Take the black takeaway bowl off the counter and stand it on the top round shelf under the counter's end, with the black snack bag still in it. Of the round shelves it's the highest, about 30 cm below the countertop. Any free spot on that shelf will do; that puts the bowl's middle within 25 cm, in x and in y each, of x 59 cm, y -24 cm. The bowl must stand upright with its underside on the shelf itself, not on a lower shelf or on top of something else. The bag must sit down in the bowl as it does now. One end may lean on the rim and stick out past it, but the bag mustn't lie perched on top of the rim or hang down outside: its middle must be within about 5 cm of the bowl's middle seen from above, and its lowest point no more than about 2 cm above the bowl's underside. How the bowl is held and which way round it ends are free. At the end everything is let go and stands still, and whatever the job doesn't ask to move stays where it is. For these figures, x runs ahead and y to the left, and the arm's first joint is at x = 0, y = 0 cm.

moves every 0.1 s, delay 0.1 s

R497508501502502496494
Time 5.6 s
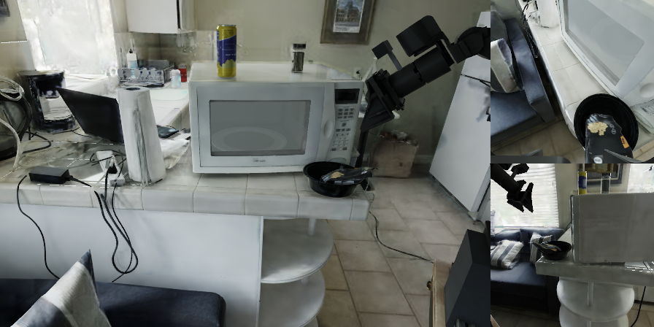C525 R574560429434565537548499587073

R493515503504503492494
R488529505508506486491
R484540508511509481500
R483547512513512478490
R483548515515514476500
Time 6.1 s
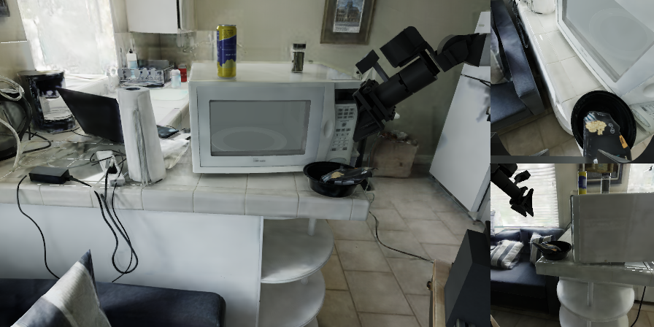C525 R569570428447572545549483585059

R484545518517515477490
R484542518519515477500
R485541517519515478490
R486541516519515477500
R490539514517514478490
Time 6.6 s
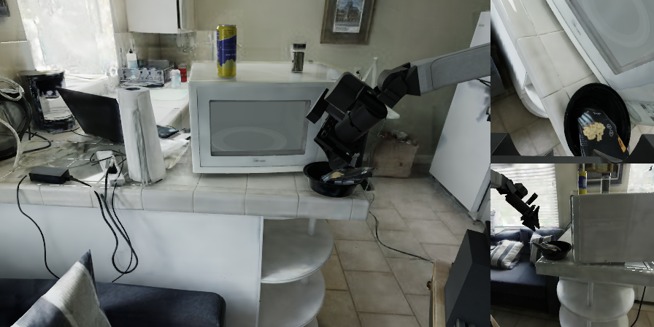C525 R559589433476573564550453572039

R495536512516513478500
R501527509513511482500
R504519507511509485500
R507510504507506490500
R508505502505504493500
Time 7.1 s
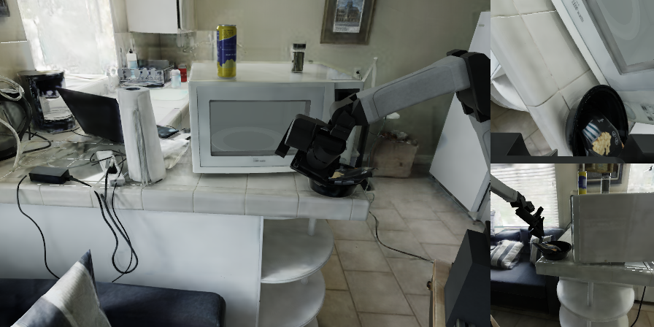C525 R555600437497566575547435559037

R508504500503502495500
R507505499502501495500
R505505499502501496500
R505506499501501496500
R504506498501501496500
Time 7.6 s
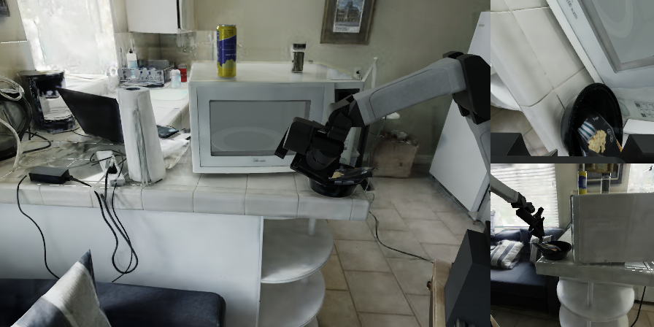C525 R556599437500564577547432557037

R503506499500500497500
R501503499
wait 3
R502506507
R504512513
R504517518
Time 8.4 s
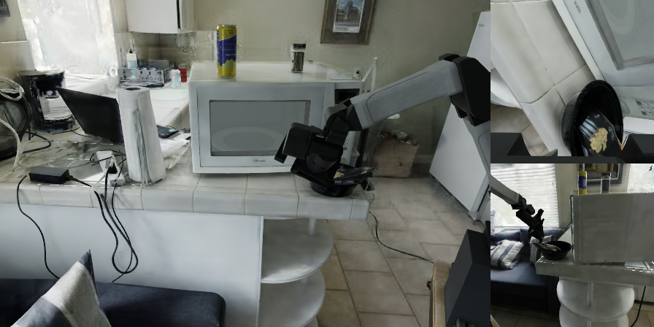C525 R556602437501564577545431557037

R505519522
R502516521
R500516518
R499515512
R500514508
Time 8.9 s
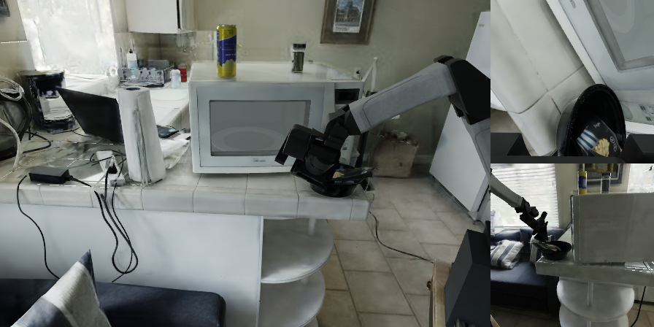C525 R558605444501563578547431555037

R501512506
R502510505
R503510504498499498495
R503510503498499498495
R503510502498499498495
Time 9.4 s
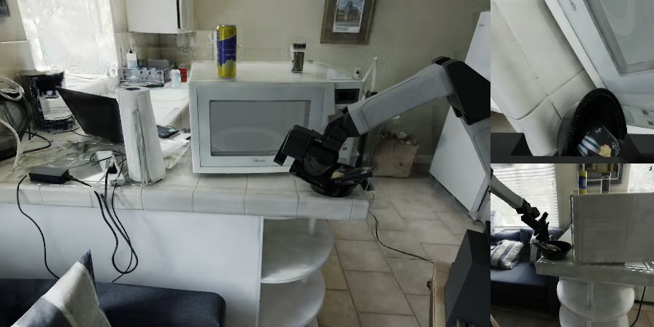C525 R557606445501562578546431555029

R503509502
R503508502498499499494
R503508501
R503506501498500499487
R500503500499500500492
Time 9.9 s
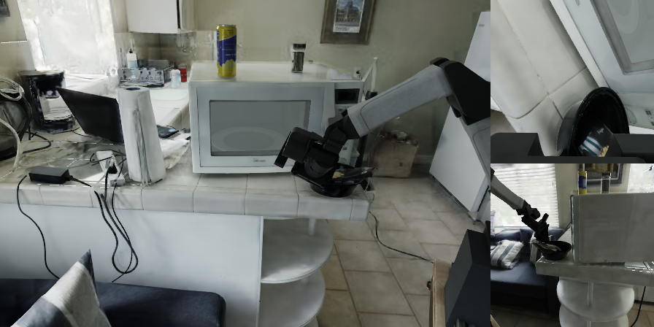C525 R558608445501563577545431556020

R499501499499500500488
hold
R499499500500500500489
R499499499500500501492
R499499500500500501492
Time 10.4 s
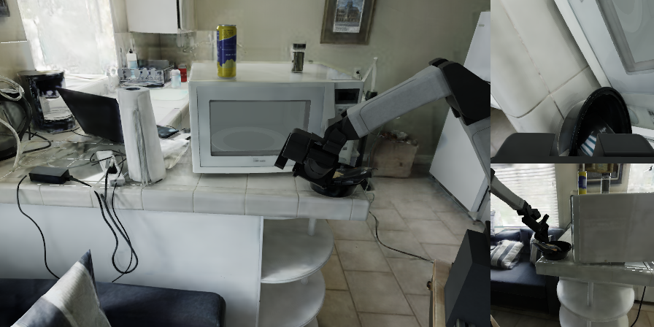C525 R558609445501564577545431557008

R499499500500500501492
R499496500
R499492500
R499486497
R499480495
R498473490
R498465487
R498468488
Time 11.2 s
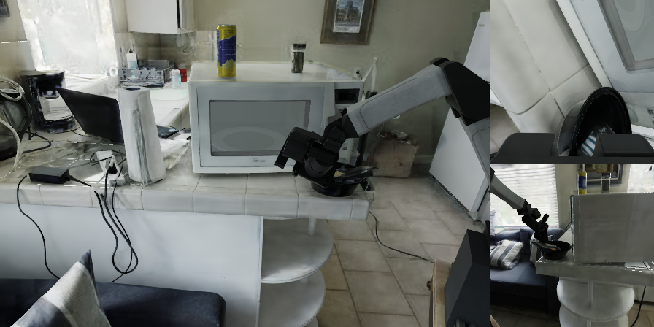C525 R558607444503565576544431558008

R499473491
R501477496502501502492
R501477499502501503492
R500477501503501503492
R499479501503501504492
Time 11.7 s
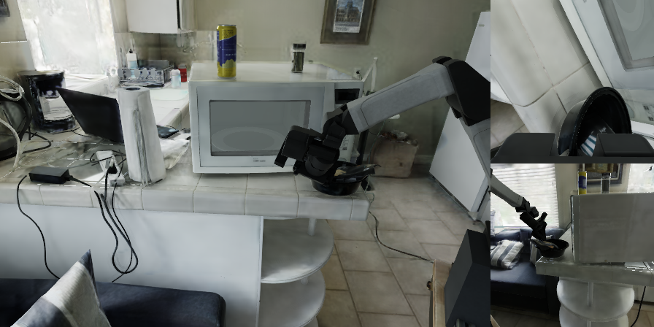C525 R558604441503566575543431558008

R498484501503500503492
R498491501
R500498501
R500502500
R501503500
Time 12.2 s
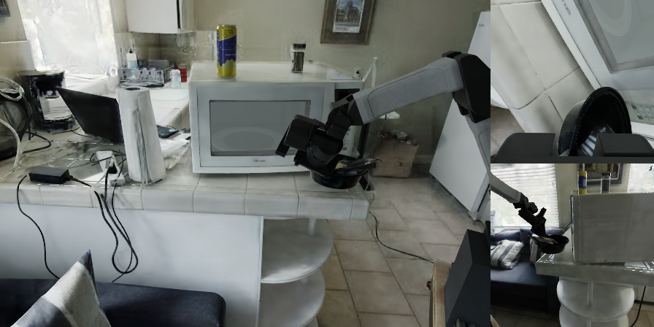C525 R558599441501564577546431557008

R501503500
R501503501
R501504500
R500504500
R501504500
R500503500
R501504500
R500503500
R500503500
R500503500
R500503500
R500503500
R500503500
R501503500
R500503493
R499502485499498499492
R498501470500496499492
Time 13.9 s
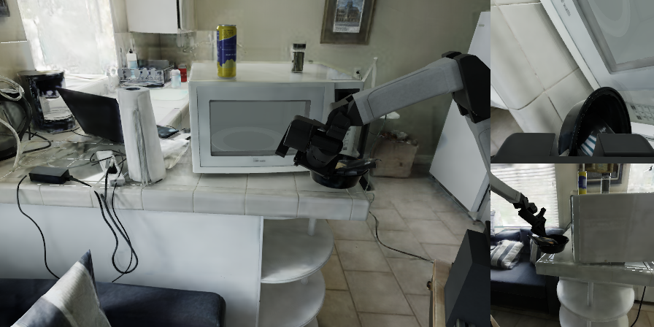C525 R557599440500564577545431557008

R499500459500495499492
R500499445500494499492
R501495438499494500492
R501493432500494501492
R502492430500494501492
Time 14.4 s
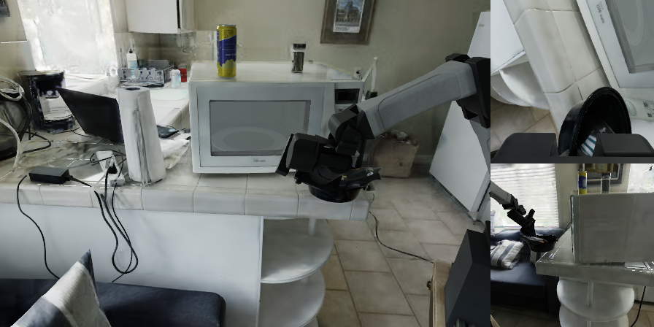C525 R554601418491564576535430562008

R501498436500494502492
R498505442500495502492
R496521456501496502492
R495532465501496501492
R493547477501496501492
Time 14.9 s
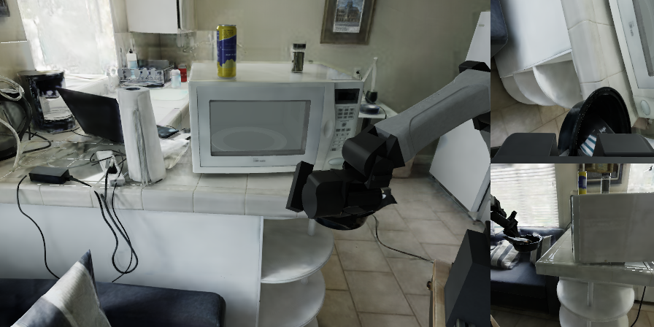C525 R552606393481564575526430566008

R491557485501496502492
R490568493501496503492
R487573497501495503492
R484574498501494504492
R480572497501493505492
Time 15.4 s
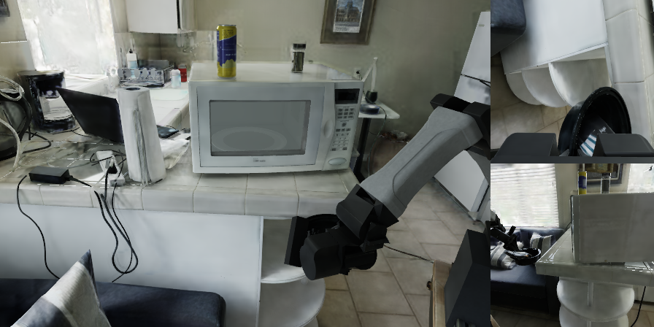C525 R551634391479563575520427566008

R478571496501493505492
R478570496501492505492
R478567502500492505492
R475563507500492506492
R473551519499493507492
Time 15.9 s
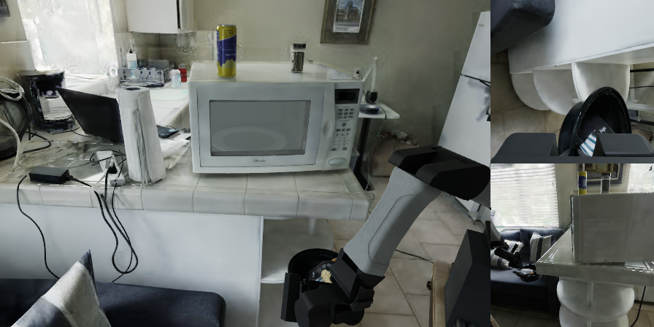C525 R550665391473561574512426566008

R472543529499495507492
R475531547499497506492
R478525557499497505492
R481517565498496505492
R485512569498496504492
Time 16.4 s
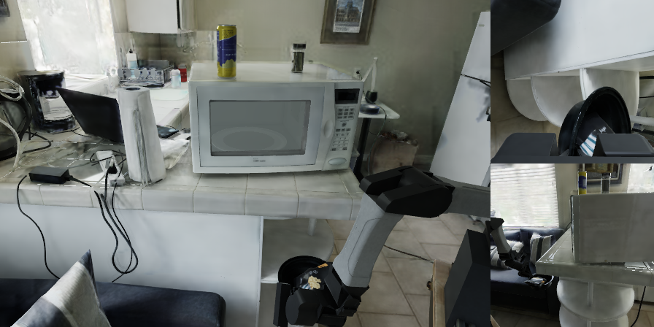C525 R546680410470560575513425565008

R488509571498495503492
R487508571498494503492
R487507567498494502492
R487506563498493502492
R486506552499493502492
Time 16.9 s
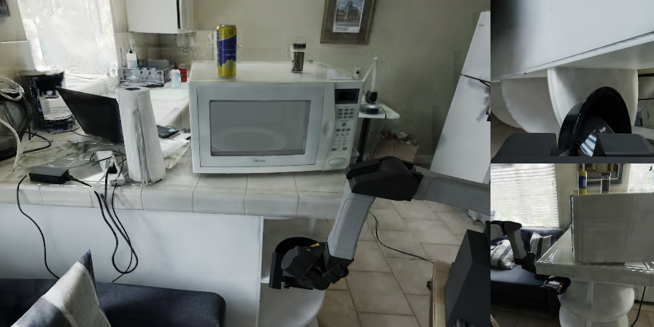C525 R548684439472560575514426566008

R483504544499493503492
R482505530499494504492
R483507520499494503492
R485508509499495503492
R488508504498496502492
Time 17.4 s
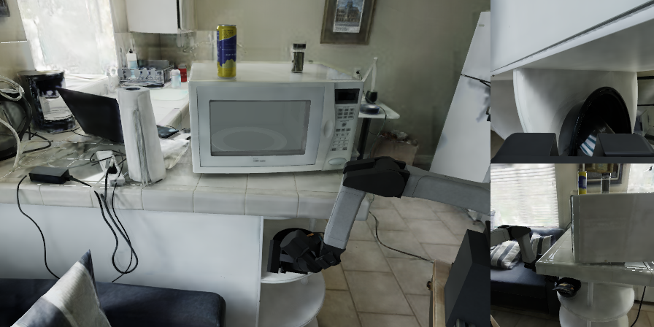C525 R546687452469560574513426566008

R491506501498497502492
R492504500499497503492
R493503501499498503492
R493503501499498503492
R493503501499498503492
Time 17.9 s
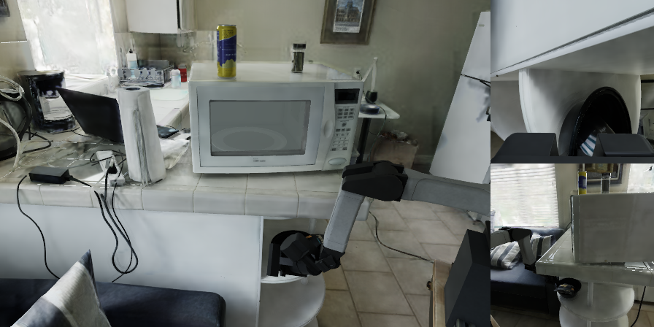C525 R546689452468560573512426566008

R493502500498498503492
R494502500498498502492
R494502500498498502492
R494502500498498502492
R494502500498498502492
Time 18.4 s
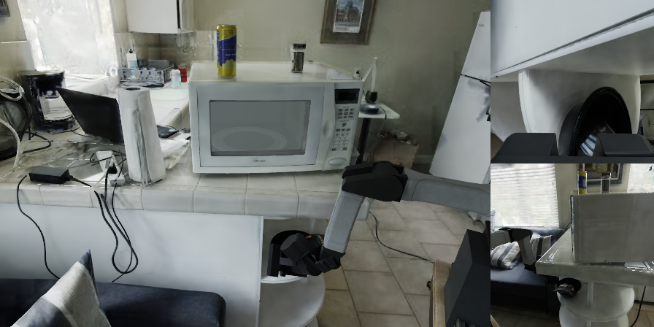C525 R546689452467560573512426566008

R495502500
R497502500
R499502500
R501502500
R502502500
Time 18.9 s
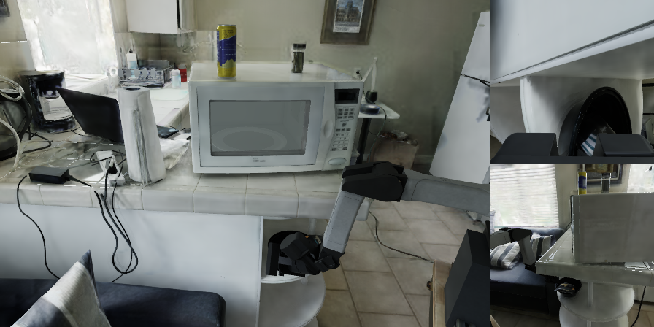C525 R544689452465560572512427567008

R502502500
R502502500
R502502500
R502502499
R502501499
R502501500
R502502500
R502502499
R502501500
R502501499
R502501499
R502501500
R502501500
R502501499
R502501499500500499536
R502501500500501499536
R502501500500501499532
R500498501501501500510
R496494502
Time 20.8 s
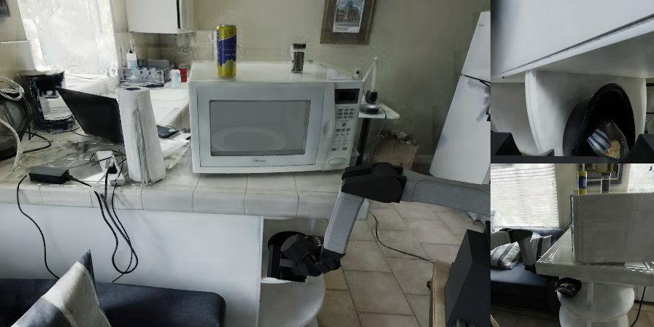C525 R546692451466562571510428568044

R495493502
R495493502
R495493502
R495493502
R495488499
R494483495
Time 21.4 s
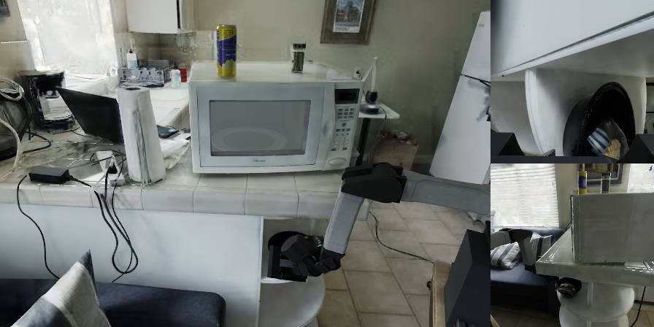C525 R546692452467562571510427568043

R494475487
R491466480
R485456472501500504500
R483451468500500505500
R487462477500501504500
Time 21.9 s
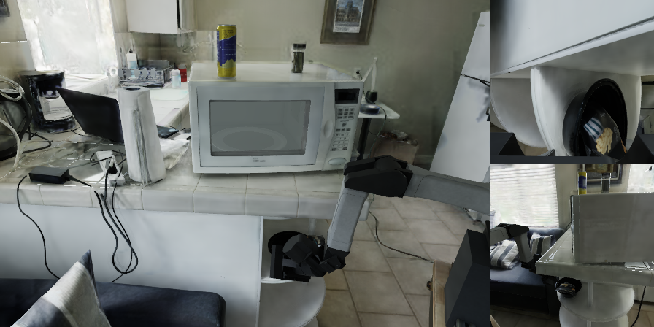C525 R545683444466561572510427567043

R493477488
R499491497
R506498501
R505497501
R503497501
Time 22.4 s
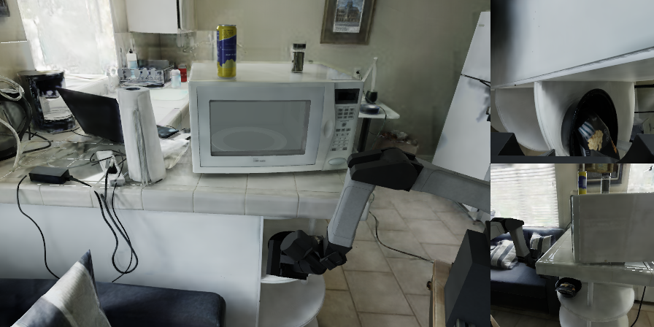C525 R543678440465560572512427567043

R502497501
R500495501
R498495501
R497495501
R496496501
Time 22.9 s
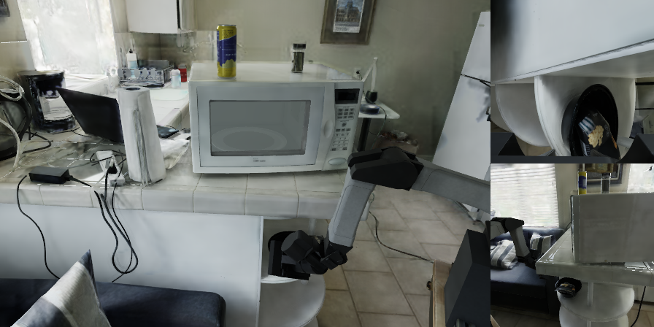C525 R544678440467561572512427567043

R497497500
R498499500
hold
hold
hold
